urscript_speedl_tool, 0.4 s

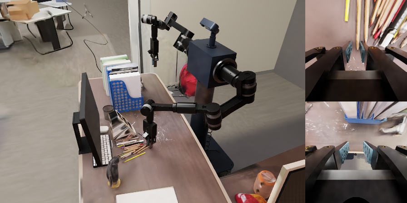R 14 785 1686, 0 100 -2, -29 2 96, 36. L -21 1136 1121, -2 100 -2, -66 0 75, 20. Camera 1154, 0 56 83, 100 0 0

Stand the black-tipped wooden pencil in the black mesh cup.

speedl(in_tool([-0.002, -0.052, -0.007, 0.00, 0.00, 0.00]), a=5) # right
rq_move(141) # right
speedl(in_tool([0.007, -0.002, 0.006, -0.01, -0.01, 0.01]), a=5) # left
rq_move(232) # left
